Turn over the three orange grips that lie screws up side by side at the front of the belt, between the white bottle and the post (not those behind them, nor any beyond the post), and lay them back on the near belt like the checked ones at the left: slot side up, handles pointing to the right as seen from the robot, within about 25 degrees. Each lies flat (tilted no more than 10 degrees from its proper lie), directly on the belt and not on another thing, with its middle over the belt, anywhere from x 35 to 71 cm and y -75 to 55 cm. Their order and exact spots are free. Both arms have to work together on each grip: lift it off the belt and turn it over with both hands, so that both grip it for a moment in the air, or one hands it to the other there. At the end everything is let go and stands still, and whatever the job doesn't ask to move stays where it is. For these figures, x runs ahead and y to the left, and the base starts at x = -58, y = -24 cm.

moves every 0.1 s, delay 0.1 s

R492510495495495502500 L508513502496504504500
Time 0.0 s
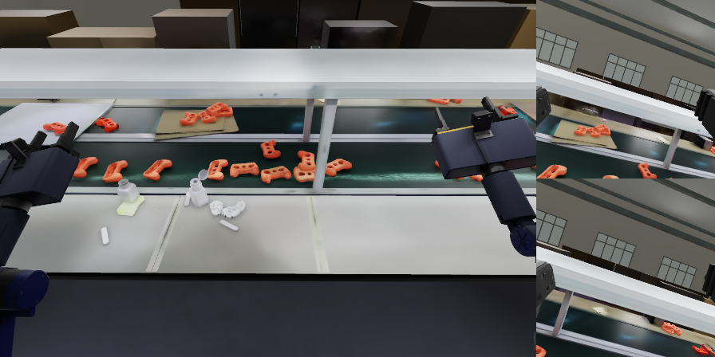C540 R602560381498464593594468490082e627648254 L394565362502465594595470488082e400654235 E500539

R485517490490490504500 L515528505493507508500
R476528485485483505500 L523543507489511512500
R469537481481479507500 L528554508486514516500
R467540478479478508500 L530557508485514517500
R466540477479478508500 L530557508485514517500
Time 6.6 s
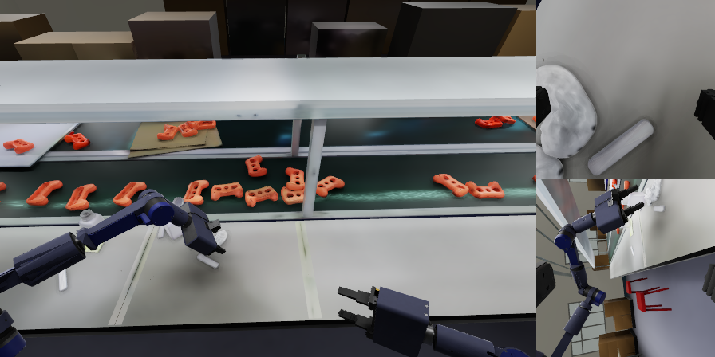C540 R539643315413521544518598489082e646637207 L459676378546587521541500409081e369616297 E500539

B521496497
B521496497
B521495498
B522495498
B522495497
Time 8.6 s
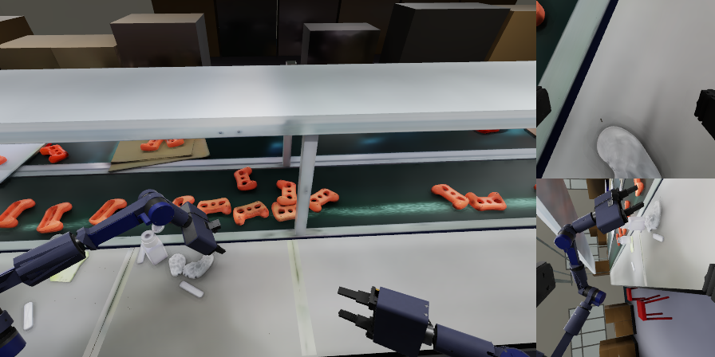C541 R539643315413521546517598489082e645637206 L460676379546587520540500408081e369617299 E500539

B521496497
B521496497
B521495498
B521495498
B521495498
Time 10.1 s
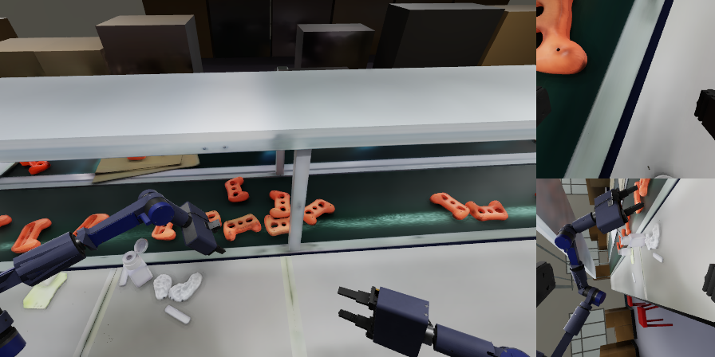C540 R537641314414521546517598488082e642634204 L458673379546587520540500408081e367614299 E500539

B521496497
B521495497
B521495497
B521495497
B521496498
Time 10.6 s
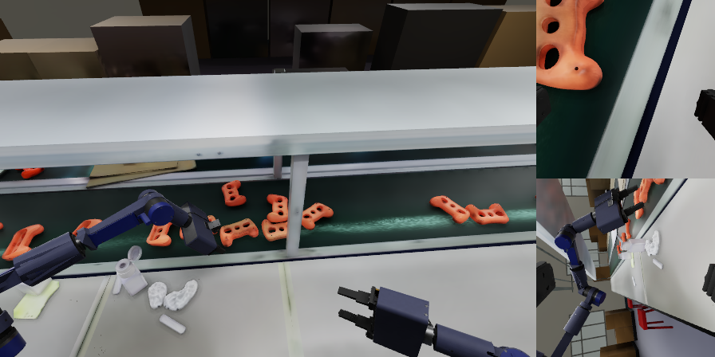C540 R541647311413521545517598489082e647640203 L462679376546587520540500409081e371620295 E500539

B521496498
B521496498
B521496497
B521496497
B521496497
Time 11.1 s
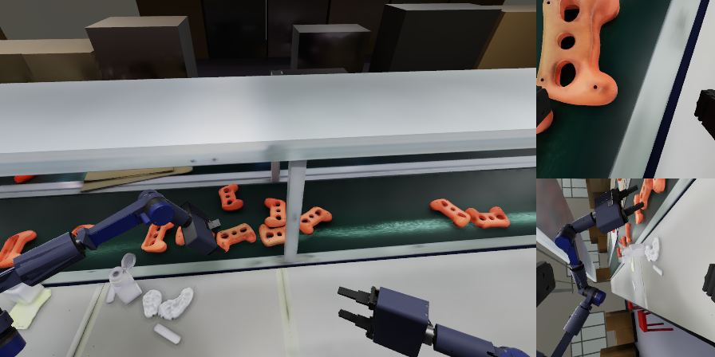C541 R538648318413521545518598489082e644641210 L458680382546587521541500409081e368621301 E500539

B521495497
B521495498
B521495498
B521496497
B521496497
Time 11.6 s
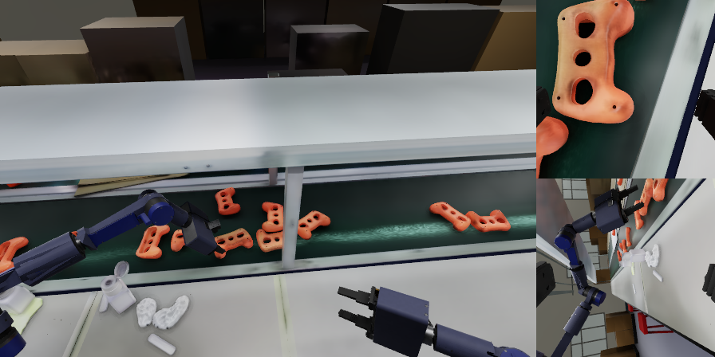C540 R541647313413521546517598488082e646640204 L462679377546587520540500408081e371620297 E500539

B521496497
B517497498
B512498499
B507499500
hold
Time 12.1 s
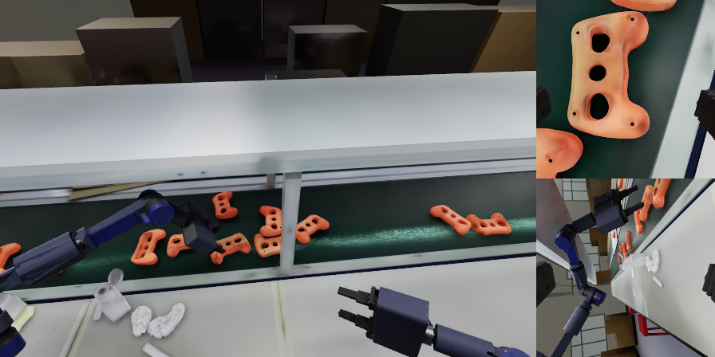C540 R539645316413521545518598489082e645638208 L459677380546587521541500409081e369618299 E500539

hold
hold
B509500499
B509500499
B508500500
B507499500
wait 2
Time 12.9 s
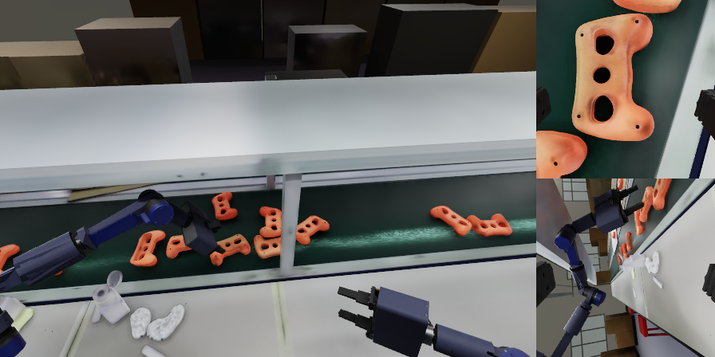C540 R541645314413521544518598489082e648638206 L461677376545587521542500409081e371618295 E500539

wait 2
L498509507
L496519514
L500528513499499500500
L504535512
L506529507
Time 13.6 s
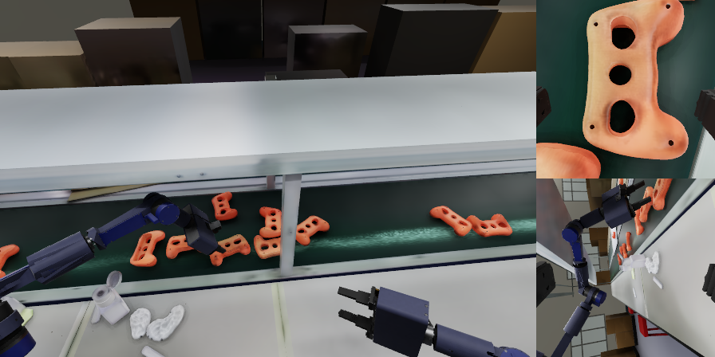C540 R540644314413521545517598489082e646637205 L460685384546587521541500409081e375618299 E500539

L506519502
L505514501
L504512501
L502507501500500500470
L501502500500500500470
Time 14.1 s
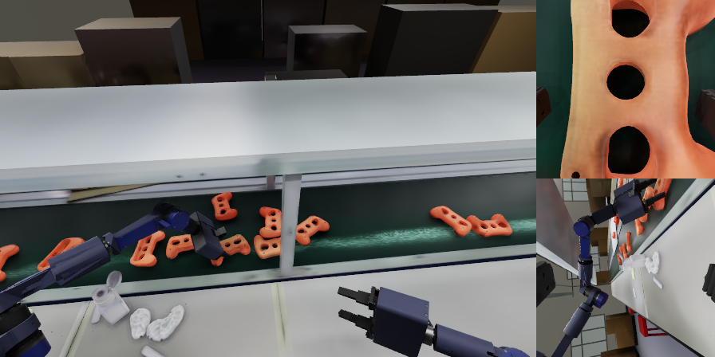C540 R540644314413521545517598489082e646637205 L462695385546587520541500409075e381620299 E500539

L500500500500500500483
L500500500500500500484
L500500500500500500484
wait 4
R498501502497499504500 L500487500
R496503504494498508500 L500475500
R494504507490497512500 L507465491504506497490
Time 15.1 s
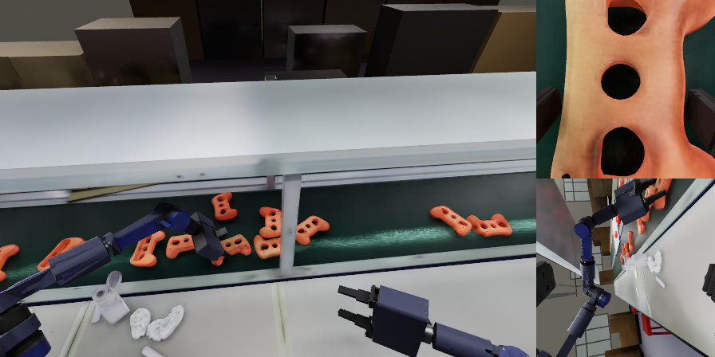C540 R540644315412519544514598486082e644638206 L464692384546587519541499409069e380620298 E500539

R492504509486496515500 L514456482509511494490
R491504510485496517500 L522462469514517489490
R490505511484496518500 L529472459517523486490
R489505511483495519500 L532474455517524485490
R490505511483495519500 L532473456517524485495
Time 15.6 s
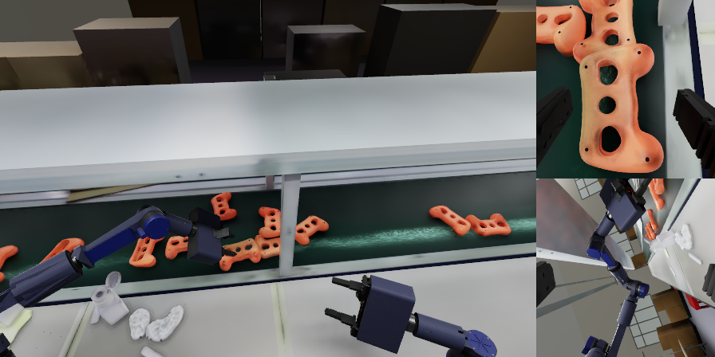C540 R535647319406501534486590459082e636644213 L475672370567571521511518402056e369624290 E500539

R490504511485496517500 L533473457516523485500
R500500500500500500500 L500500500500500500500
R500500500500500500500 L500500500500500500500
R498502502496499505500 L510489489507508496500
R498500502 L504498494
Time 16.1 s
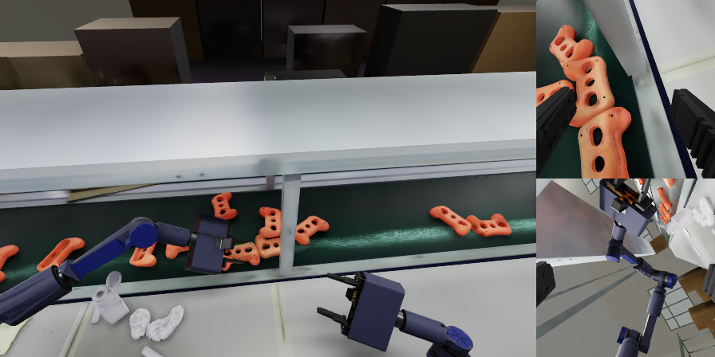C540 R532649322405491531474580446082e630647217 L484664359580558515493534406053e366628284 E500539

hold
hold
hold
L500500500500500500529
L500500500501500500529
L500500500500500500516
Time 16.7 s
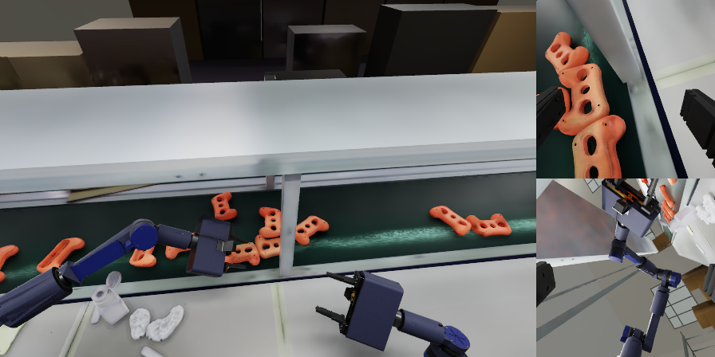C540 R532648322406490531473579445082e629647217 L484664358581557514492534406072e366628284 E500539

hold
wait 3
L493503507497497504500
L485506514493493508500
L475509523488489512500
L468512529485486515500
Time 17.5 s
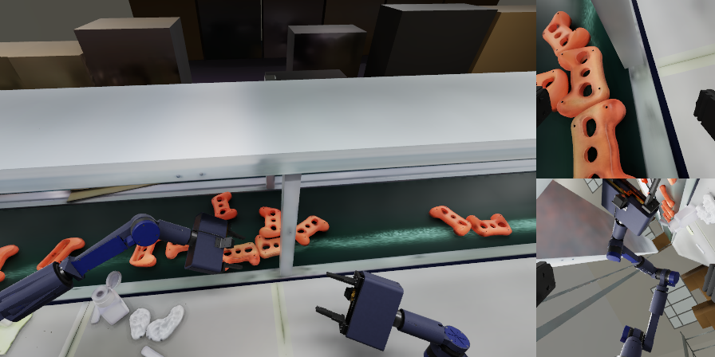C540 R532648322406490531473579445082e629647217 L480666362575565515497525403081e367626287 E500539

L469513530485486516500
L471513529485487516500
L482511522490491512500
L492511515494494507500
L499510508497497503500
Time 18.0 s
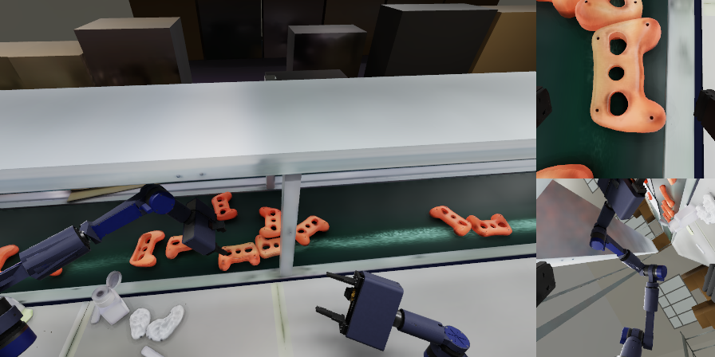C540 R532648322406490531473579445082e629647217 L465674376552585511517502401081e373616300 E500539

L502507503499499501500
L502503500
hold
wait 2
L507516503
L514531506
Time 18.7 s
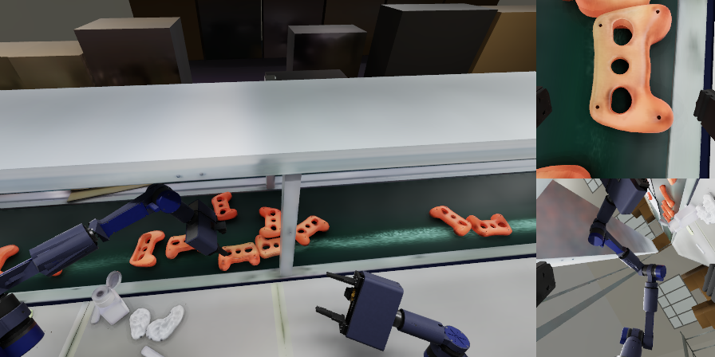C540 R532648322406490531473579445082e629647217 L466678377550586510519500402081e377616301 E500539

L515534503
L512534502
L508526501
L506517500
L503508500500501500471
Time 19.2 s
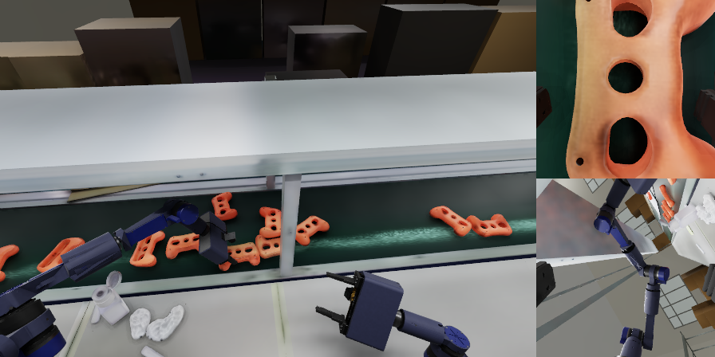C540 R532648322406490531473579445082e629647217 L472694379549586510519500402081e387619301 E500539

L501502499500501500471
L500500500500500500483
L501500500500500500484
L501500500500500500484
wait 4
R503499500499500499500 L500488500
R505498501 L500476500
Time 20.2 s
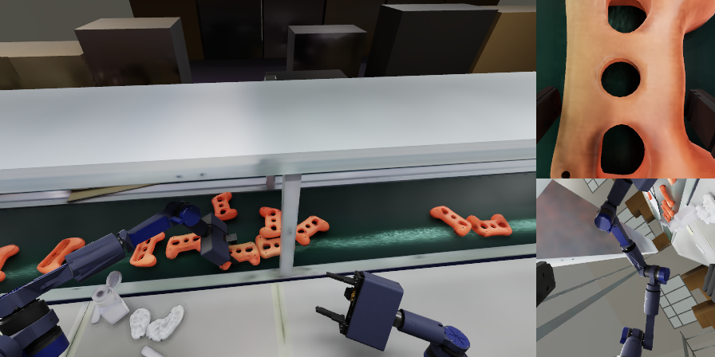C540 R532648322405490531473579445082e629647217 L473694379549586509518500402069e387620300 E500539

R507498502500499498500 L505465490504504496490
R508498502 L509457480509508491490
R510497503499499498500 L515464465514514485490
R510497503498499497500 L520473453518518481490
R510497504499500497500 L524476451518518480490
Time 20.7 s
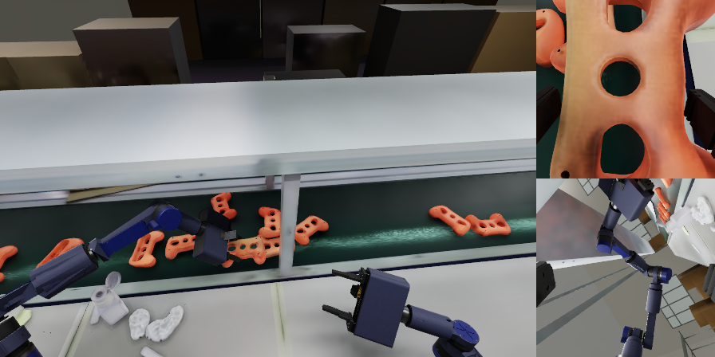C540 R536647323405494530477579443082e634645219 L479675367566574513502516401069e376625292 E500539

R510497504499500498500 L528476452518519480490
R508497503499499498500 L534473458518518479490
R506497503499499498500 L538471463517517480490
R503497504 L542470468516517481490
R501498503500500498500 L545469471515517481490
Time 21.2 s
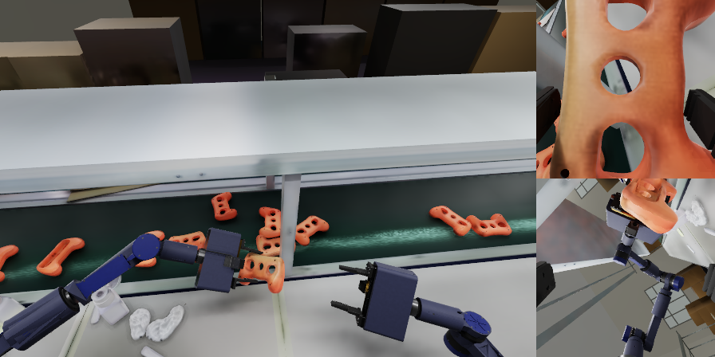C540 R540645325404498529480578441082e640643222 L497660345592539505481554418069e374636276 E500539

R498499503 L546469475514515482490
R494499504 L546471478514514484490
R496499502 L535477485510511488490
L525483490506507492490
L513491495503504496490
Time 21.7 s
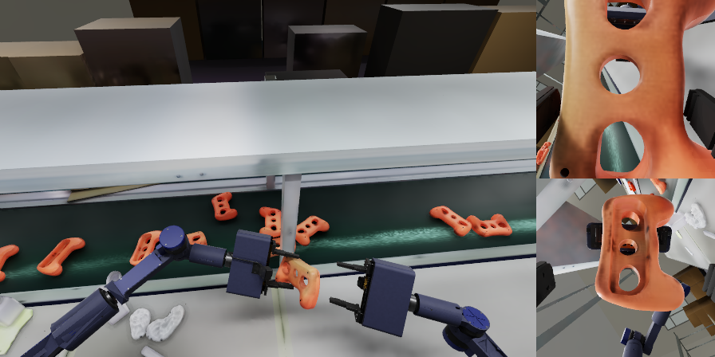C540 R540645326404499529482579441082e640643224 L519645333598512486482578440069e392641275 E500539

L502498500
hold
hold
hold
R486496501
R472493502500501499500
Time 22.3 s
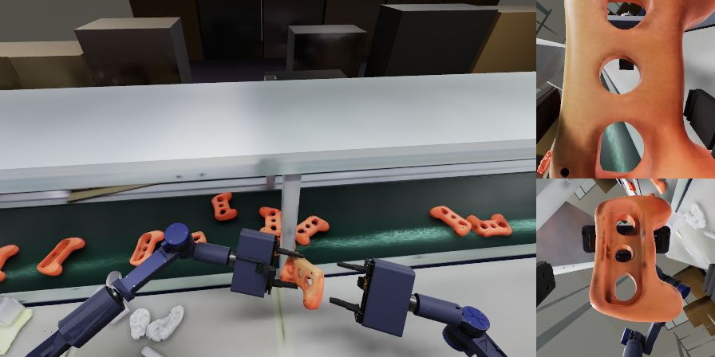C540 R538645326404500529482579441082e639644224 L520644333598511484482579441069e394640276 E500539

R468493503
R469494503
R476495503
R483497503
R492498501500500500471
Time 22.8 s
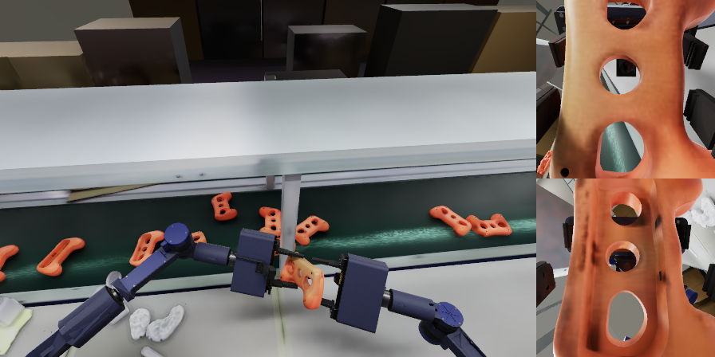C540 R524642328405500530482579441082e633646228 L520644333598510484482579441069e394640276 E500539

R498499500500500500471
R500500500500500500483
R500500500500500500484
R500500500500500500484
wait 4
L500500500500500500514
L500500500500500500513
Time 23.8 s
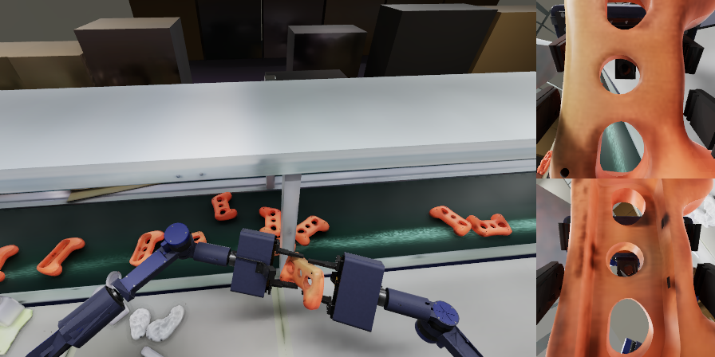C540 R523641328405500530482579441070e632647229 L520644333598510484482579441072e394640276 E500539

L500500500500499500507
hold
hold
hold
L485498500
L471495500
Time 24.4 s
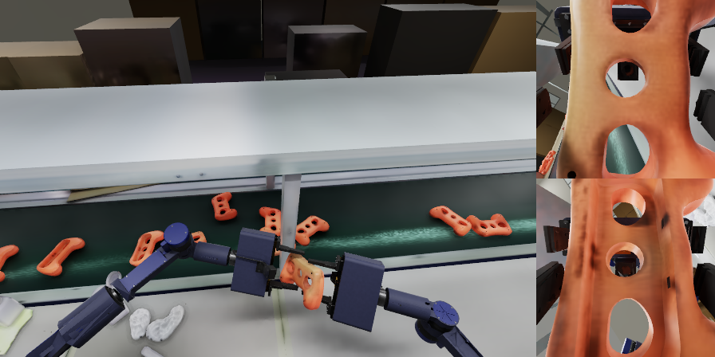C540 R523641328405500530482579441070e633646230 L519643333598510484483579441081e393640276 E500539

R511506508504499493490 L456500510496496504500
R522513517507498486490 L446505519492493508500
R530519533510497477490 L444513526490489512500
R534523545513496471490 L446518531488487514500
R532521553515495469490 L446518532488486514500
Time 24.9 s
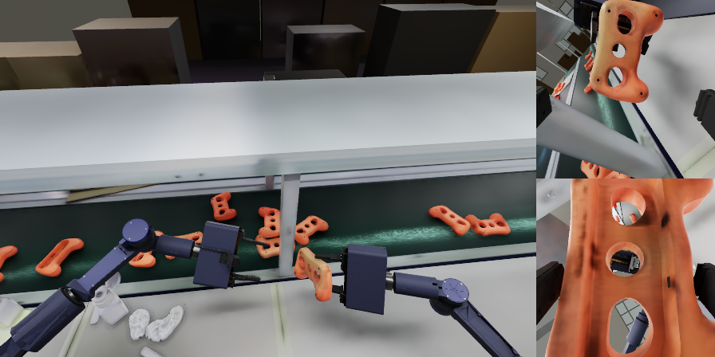C540 R532649338406522527506587451070e642641242 L495646341597522494480567428081e377639273 E500539

R528521555515495469490 L447518533488486514500
R525519558515496470490 L447518532488487514500
R522518559515496470490 L446517532487487514500
R519517560515495470490 L446517532487486514500
R517516561514496470490 L447517532488487515500
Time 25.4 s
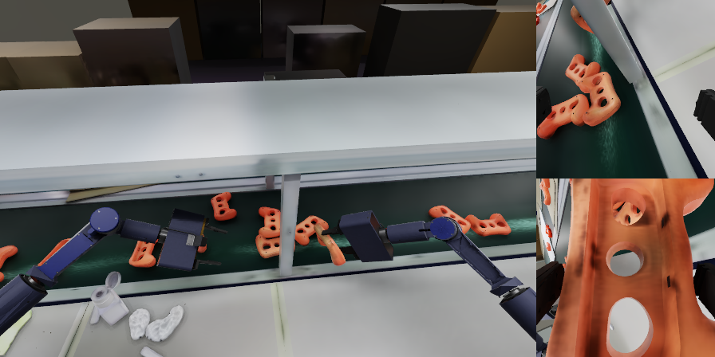C540 R547661369430564532560577477070e645629272 L466656359587548510488541410081e362631276 E500539

R517515561514496471490 L447517532488487515500
R517516560514495471490 L447516532488487514500
R516516560514496471490 L447516532487487514500
R515515560514496470490 L447516532487486514500
R515516560513496470490 L449515532488487514500
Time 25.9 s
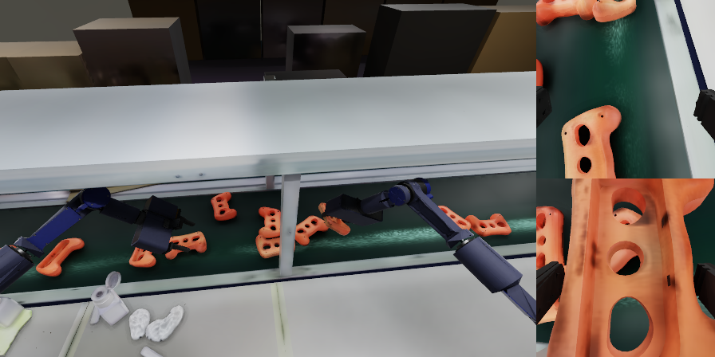C540 R558672401471583548594534499070e629619295 L437667376567573514504515401081e357621286 E500539

R515515560514495471490 L451515531488488513500
R513522554513496474490 L466515524492491510500
R511531548511497476490 L482514516495494507500
R505532528506497486490 L494512508497497503500
R498531510502498495490 L501508503
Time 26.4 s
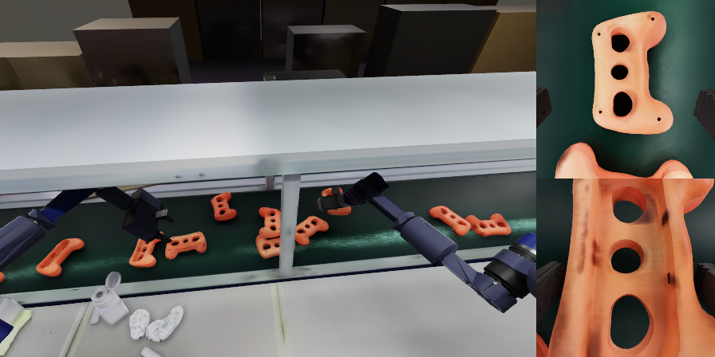C540 R566685430506575565598485509070e605611307 L418675388549587510520500402081e361613296 E500539

R499524503 L502504501
R499515500
R499506500
hold
hold
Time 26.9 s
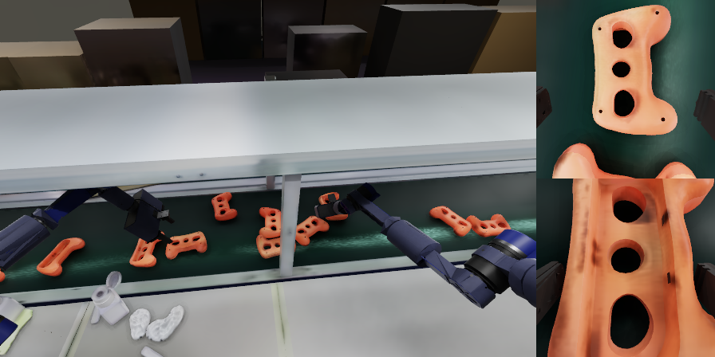C540 R567694431508575566598481510070e597610309 L418677389549587510520500402081e362613297 E500539

hold
R500500500500500500514 L506515501500498500500
R500501500500500501513 L511531502500496500500
R500500500500500500507 L512536502499497500500
L511534502
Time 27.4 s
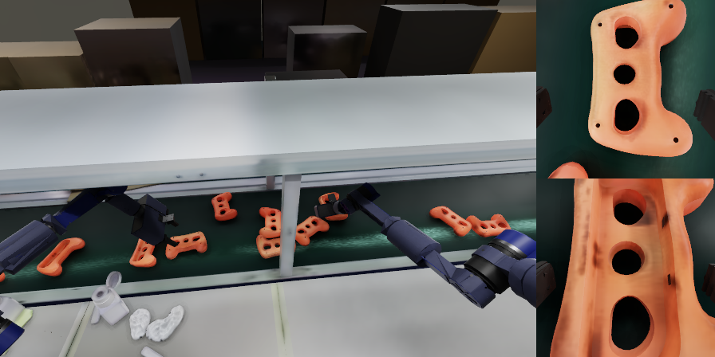C540 R566694431508574566598481510081e598610308 L421685390549587512524500403081e366615297 E500539

R499491494 L508525501
R499482489 L505518500
R497476477497500505500 L503509500500500500471
R494474466493500510500 L502502500500500500471
R495484469492500511500 L500500500500500500484
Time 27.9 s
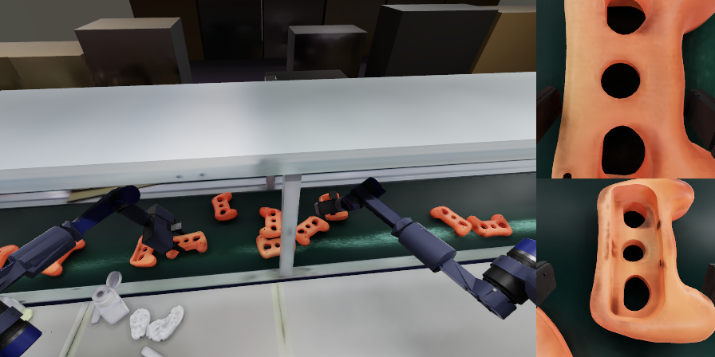C540 R564685424503577564599487510081e607614305 L424695391549587512524500403069e372618298 E500539

R494493475492500511500 L500500500500500500484
R498498486495500506500 L500500500500500500484
R501500497
hold
hold
